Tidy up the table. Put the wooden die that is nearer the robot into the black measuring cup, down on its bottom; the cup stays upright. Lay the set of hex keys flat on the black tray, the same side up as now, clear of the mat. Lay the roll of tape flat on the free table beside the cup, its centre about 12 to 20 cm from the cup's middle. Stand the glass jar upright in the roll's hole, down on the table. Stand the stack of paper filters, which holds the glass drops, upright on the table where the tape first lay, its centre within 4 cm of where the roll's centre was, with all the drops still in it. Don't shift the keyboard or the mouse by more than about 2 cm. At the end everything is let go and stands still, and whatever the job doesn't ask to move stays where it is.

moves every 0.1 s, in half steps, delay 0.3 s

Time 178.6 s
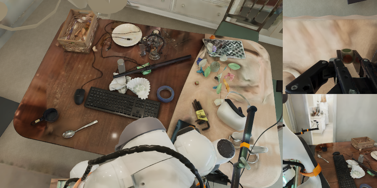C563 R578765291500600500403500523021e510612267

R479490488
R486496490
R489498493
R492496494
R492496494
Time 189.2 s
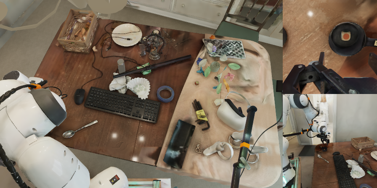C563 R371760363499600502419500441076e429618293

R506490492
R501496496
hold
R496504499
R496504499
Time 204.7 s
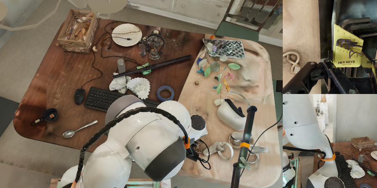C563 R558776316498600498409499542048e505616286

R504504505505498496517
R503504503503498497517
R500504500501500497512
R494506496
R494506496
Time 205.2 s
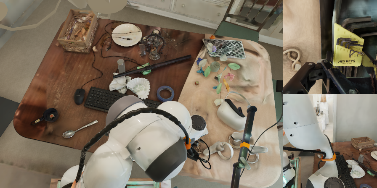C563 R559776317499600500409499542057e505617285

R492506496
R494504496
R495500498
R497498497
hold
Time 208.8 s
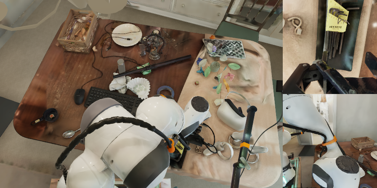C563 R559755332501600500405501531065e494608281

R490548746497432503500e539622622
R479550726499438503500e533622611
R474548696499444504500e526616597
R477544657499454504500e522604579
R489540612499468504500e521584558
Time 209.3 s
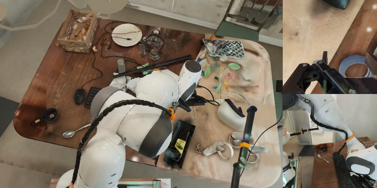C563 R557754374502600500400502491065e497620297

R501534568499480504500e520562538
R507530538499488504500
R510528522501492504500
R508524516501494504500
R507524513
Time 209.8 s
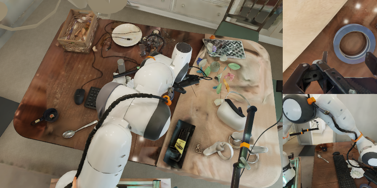C563 R552757397502600500405501469065e498631308

R507524513
R504524511
R501518510
R498510507
R498500505
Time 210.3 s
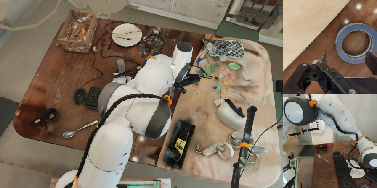C563 R553758398501600499406501467065e498633309

R494496502
R496494499
R495494498
R497496497
R496496495
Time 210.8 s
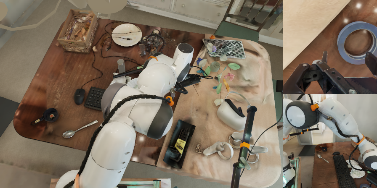C563 R553761399500600500406500466065e500636310

R496496495
R496496495
R496496495
R498496494
R499504496500500500484
R499512496500500500484
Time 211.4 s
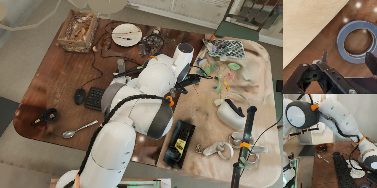C563 R553761399500600500406500466065e500636310

R502536499500500500487
R503558503
R507582508
R512600515
R516602522
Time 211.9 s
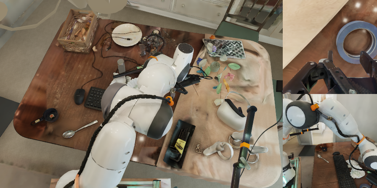C563 R553761399499600500406499466049e500637310

R518600526505500496500
R517580524505500496500
R514560522505500496500
R514538522507500495500
R514524522507500495500
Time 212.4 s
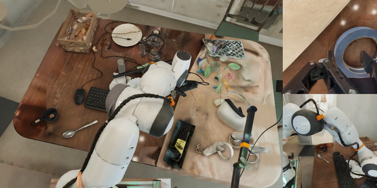C563 R552775397498600497406497467049e502644313

R514516522507500495500
R514514521507500495500
R514516521507500495460
R513516519505500496460
R510516516503500497460
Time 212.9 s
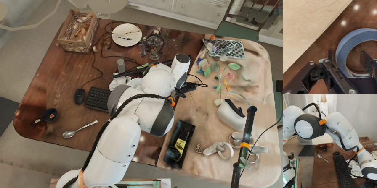C563 R552780397498600497406497467049e503647315

R508514512503500497462
R505508507501500497470
R503504503499500498479
R500500500499500498483
R500500500500500500483
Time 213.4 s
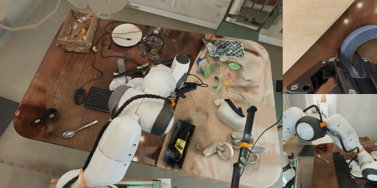C563 R553781400499600500406499467019e503649315

R500500500500500500483
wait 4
R508484504
R513468508
R508426506
R498386501
R468354492
R439334483494500502490
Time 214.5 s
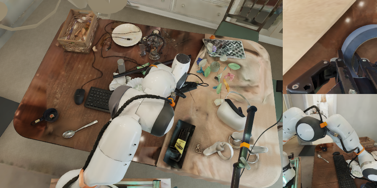C563 R555780401500600501406501467017e503649315

R437368473492500503490
R419372463491502503490
R412374457491502503490
R407364454491504503490
R403352454492504503490
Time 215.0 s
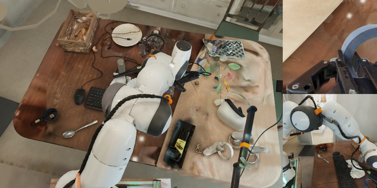C563 R552760407502600504406503465017e499638312

R424384453492504503490
R438408450492502503490
R450430450492502503490
R464456451492504503490
R471470455492504503490
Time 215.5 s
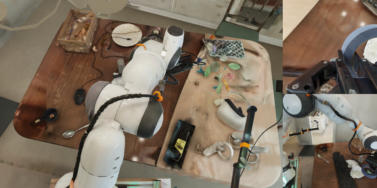C563 R539739407501600503406502465017e491626306

R477480459492504501490
R480484462492502501490
R481484464494502500490
R483482464494502500490
R485482469
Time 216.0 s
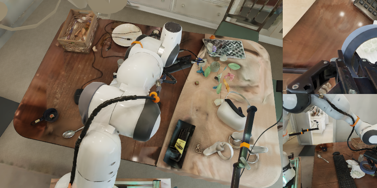C563 R536734406500600503406501466017e489621303

R489484476
R495490487
R500496494
hold
R503506503
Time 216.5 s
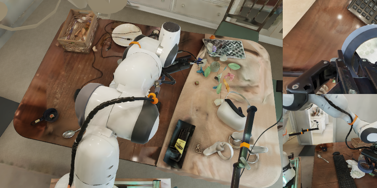C563 R534732402500600500406500466017e488619301

R504506505
R505504507
R505504507
R505504507
R505504507
R505504507
R505504507
R503504508
R503502509
R503500509
R503500509
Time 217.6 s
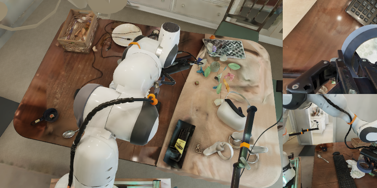C563 R533731400500600499406500467017e487618300

R502500506
hold
hold
hold
hold
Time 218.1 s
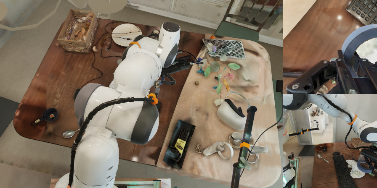C563 R534732401500600500406500467017e487619301

R486502507e497502503
R448512527500496500490e486508514
R390528554500492500490e468516528
R320546579500488500490e443526548
R249564595499484498490e416536562
R303552572499488498490e430530548
R272558564499486498490e416536549
R242564551499484496490e402542547
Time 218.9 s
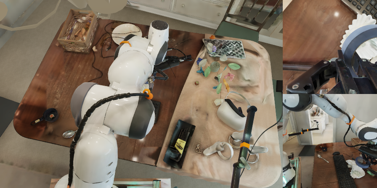C563 R517735409499600500407499462017e483620304

R309548536499488496490e423532534
R256560525501486496490e399540534
R219570504501482496490e382544527
R289554498501488496490e407534518
R257562478501486496490e392540513
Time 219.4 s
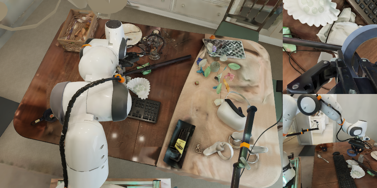C563 R468746420498600499412498452017e467627313

R250564459501484496490e386542502
R237566441502484495490e377544495
R311548453502488495490e408534492
R335544448502490495490e415530488
R376536455503492497490e434526487
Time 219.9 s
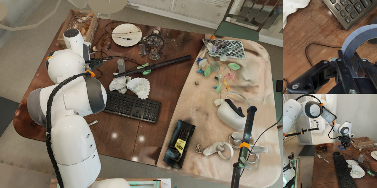C563 R418758415498600499418498442017e448634316

R417526468503494497490e449520488
R454516484e467512491
R486508496
R506502506
R512498509
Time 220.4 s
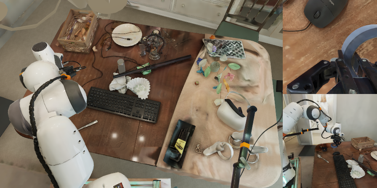C563 R386766404498600499423498436017e434639314

R508498506
R505500502
hold
hold
hold
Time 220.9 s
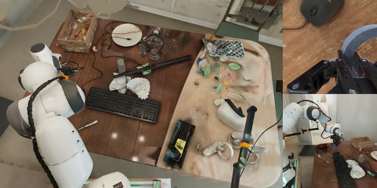C563 R385766404499600500423499436017e433639314

hold
hold
hold
hold
hold
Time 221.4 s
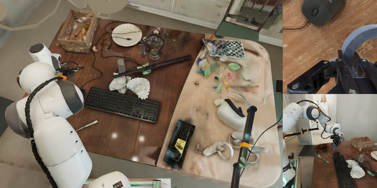C563 R385767404500600500423500436017e432640314

hold
hold
R499508498
R498518501
R499540503
R496560506
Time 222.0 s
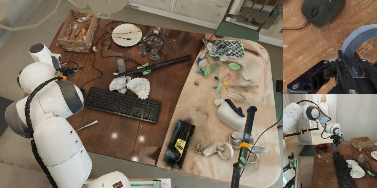C563 R385767404500600500423500436017e432640314

R496570508
R496572508
R496558508
R496544508
R495524510
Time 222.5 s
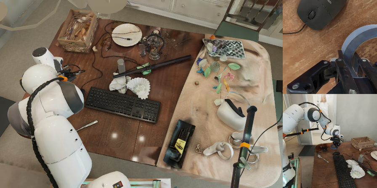C563 R385775404500600499423500436017e431644315

R495508510
R494504508
R496504508
R498504505500500500523
R498504505500500500523
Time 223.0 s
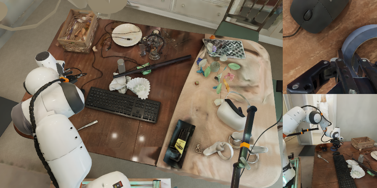C563 R385781404500600500423500436017e430648317

R498504505500500500523
R499504503500500500516
R500502500500500500508
hold
hold
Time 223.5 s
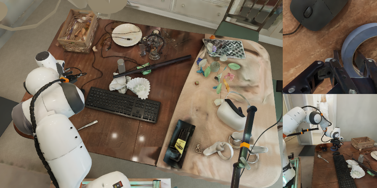C563 R385781405500600500423500436036e430649317

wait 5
R501486497
R501472497
R506438500
R511406500
R528384501
R548374498
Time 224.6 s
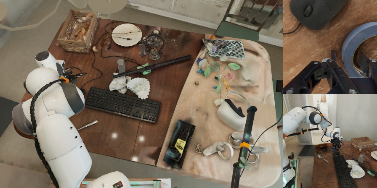C563 R384781405500600501423500436040e430649317

R554396489493500498537
R552420484493498498537
R538456476493496498535
R523480470493496498526
R514494467493496498518
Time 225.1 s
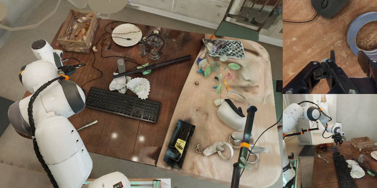C563 R387763411499600503422501438046e433640315

R510496469493496498509
R509494471493496498500
R508492474495496498500
R507490478
R505490483
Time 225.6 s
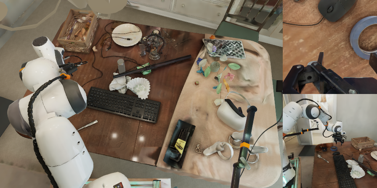C563 R390760410500600502422501438077e435637314

R502492489
R501496496
hold
R499504503
R499504503
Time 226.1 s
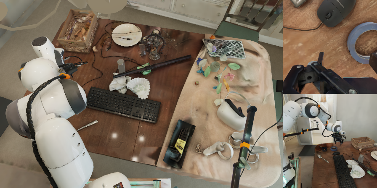C563 R391758407500600500423500436077e435635313

R499504504
R499504504
R498504505
R498504505
R499504504
R499504504
R516500520e507508508
R566492559500498500500e528518524
R641478609500494500500e558532543
R725464656500492500500e592548561
R689472630e578546551
R726470634499494503500e594556556
R745468623499492503500e602566553
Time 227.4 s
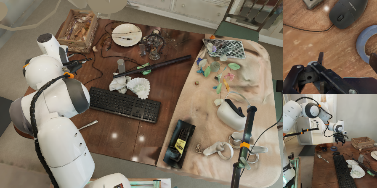C563 R402756414501600500424501435077e439636314

R769464612499490503500e611572550
R697476583499492504500e583562536
R673480564499494504500e574558529
R611488543501494504500e550550522
R556496531e527540516
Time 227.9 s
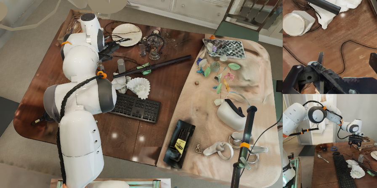C563 R451748435502600500427501432077e457641322

R519500523
R495504517
R490504514
R496504512
R500502511
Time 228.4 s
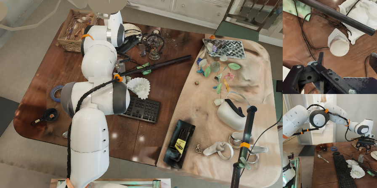C563 R471745440501600500429501430077e467646324

R501502508
R500502506
R501502504
hold
hold
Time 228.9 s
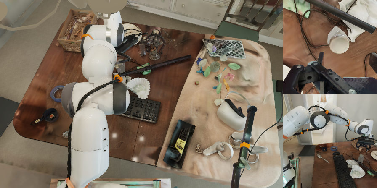C563 R470745442500600500429500430077e466648325

hold
hold
hold
hold
hold
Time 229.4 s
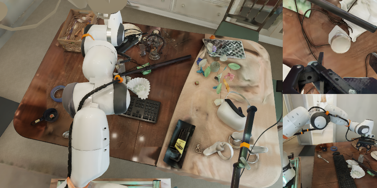C563 R470746442500600500429500430077e467649326

R499500498500504500500
R501502497500506500500
R502504499500516500500
R504508499499524498500
R504514501499536498500
R507518502499544498500
R510522503499550498500
R510524505499554496500
R507528508501554496500
